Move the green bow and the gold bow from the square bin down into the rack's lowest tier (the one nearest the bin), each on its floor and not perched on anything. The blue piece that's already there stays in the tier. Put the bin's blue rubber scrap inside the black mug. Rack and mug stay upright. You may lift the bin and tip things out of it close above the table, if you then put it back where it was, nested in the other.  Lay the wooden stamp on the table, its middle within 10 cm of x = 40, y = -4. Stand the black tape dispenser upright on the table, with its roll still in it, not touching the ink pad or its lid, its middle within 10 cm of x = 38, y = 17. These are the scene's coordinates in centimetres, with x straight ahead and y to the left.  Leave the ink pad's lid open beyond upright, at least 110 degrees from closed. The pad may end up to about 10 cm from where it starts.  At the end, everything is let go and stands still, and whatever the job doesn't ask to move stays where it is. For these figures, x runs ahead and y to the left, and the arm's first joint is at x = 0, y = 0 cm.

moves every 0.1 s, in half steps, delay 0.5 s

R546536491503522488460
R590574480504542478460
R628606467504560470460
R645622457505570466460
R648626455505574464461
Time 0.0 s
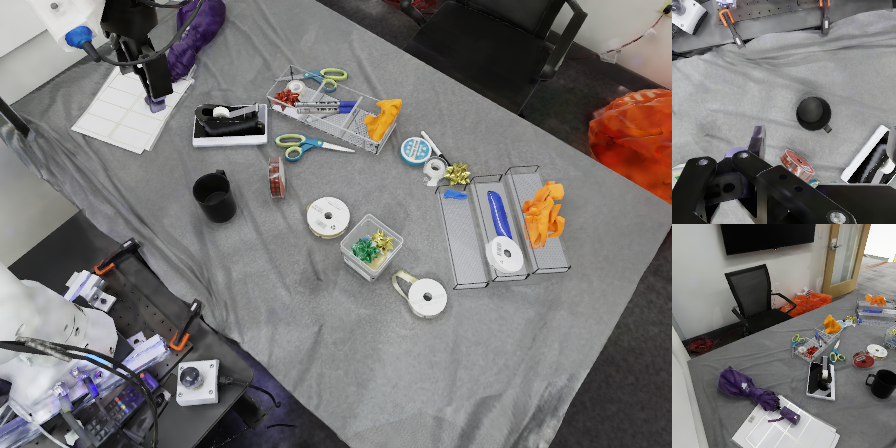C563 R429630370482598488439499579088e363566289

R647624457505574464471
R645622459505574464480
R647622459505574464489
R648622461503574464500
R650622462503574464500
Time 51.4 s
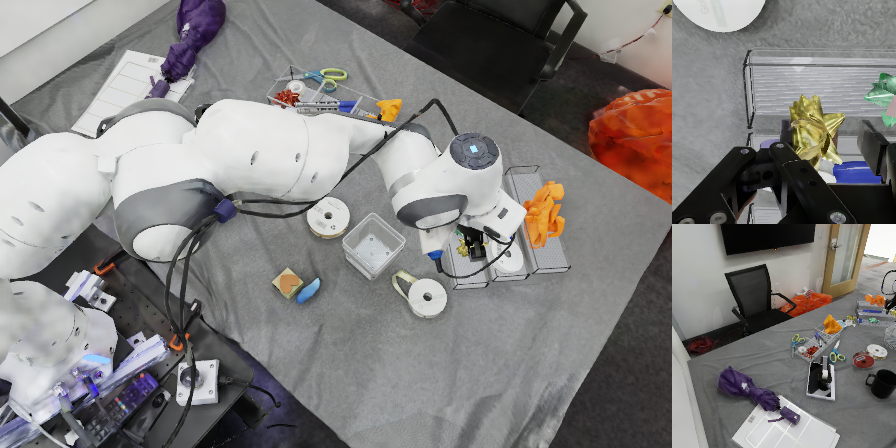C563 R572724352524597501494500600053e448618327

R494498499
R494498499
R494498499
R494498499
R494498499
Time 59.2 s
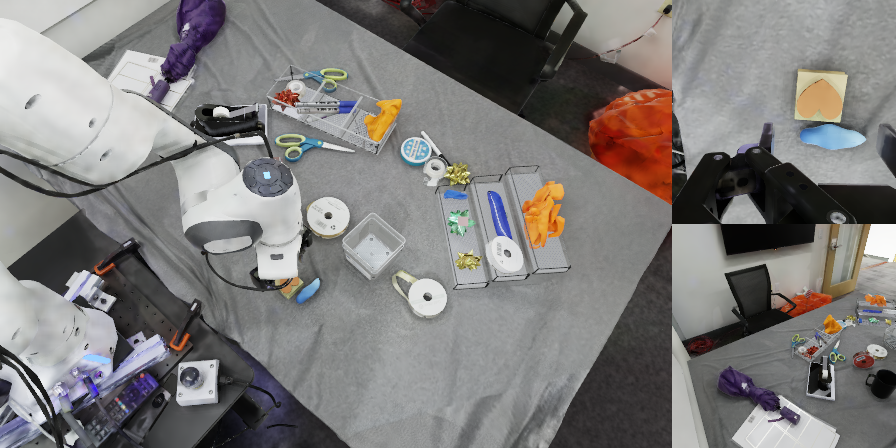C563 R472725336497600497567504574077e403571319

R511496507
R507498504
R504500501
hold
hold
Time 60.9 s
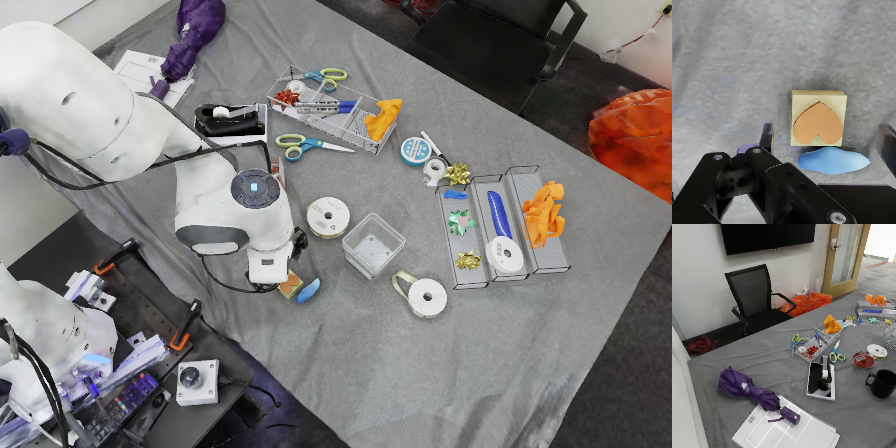C563 R471733339500600501570499572077e408574324

R510536492
R510536492
R508534494
R508530494
R508524494
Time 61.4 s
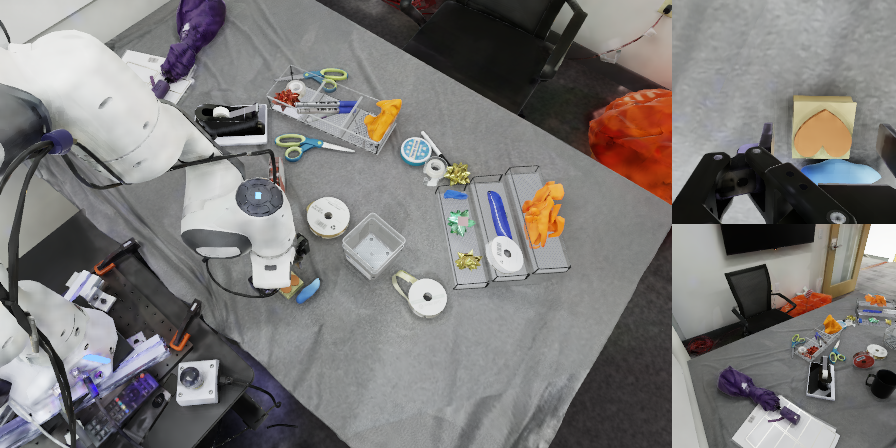C563 R472739339500600500570500572077e413578328

R508520494
R508516494
R508514492
R508512492
R508512492
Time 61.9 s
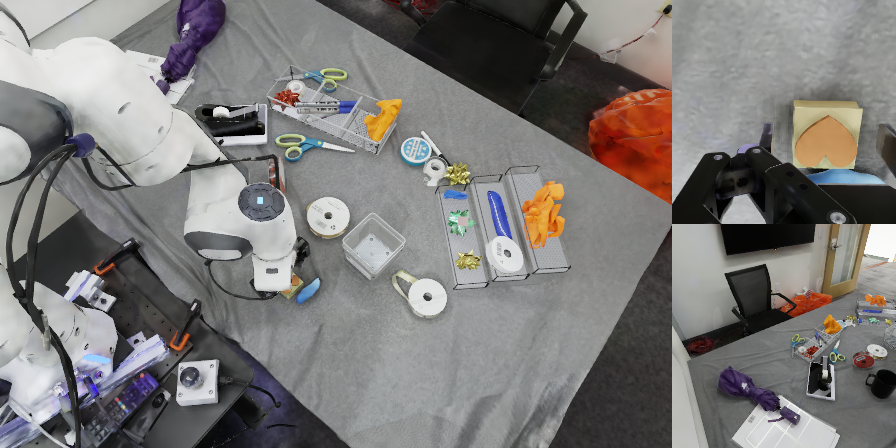C563 R472743338500600500570500572077e416581329

R508512494
R505510497
R502506499
hold
hold
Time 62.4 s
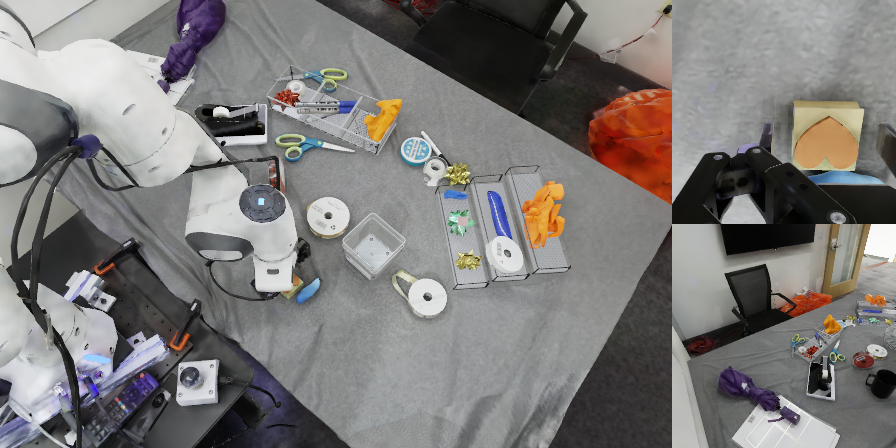C563 R472743338500600500569500572077e417581329

hold
hold
hold
hold
hold
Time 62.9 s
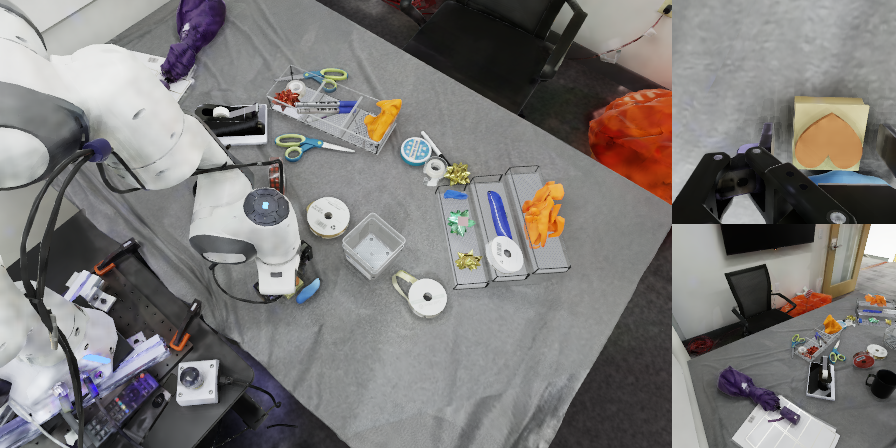C563 R473745337500600499569500573077e419583329

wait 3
R498496501502500500460
R498496501502500500460
R498496501502500500460
R498496500500500500460
R498498500500500500460
R498498500500500500460
R496500499500500500460
R496500499500500500460
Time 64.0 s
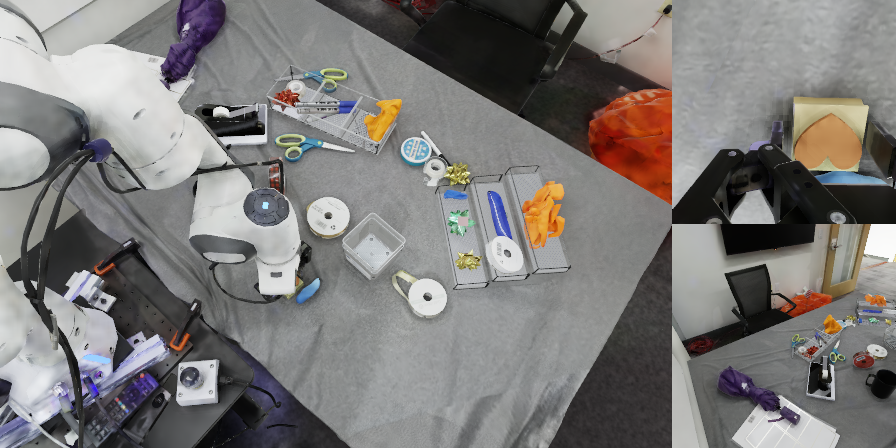C563 R473745338500600500569500572060e419583329

hold
hold
hold
hold
R500462500
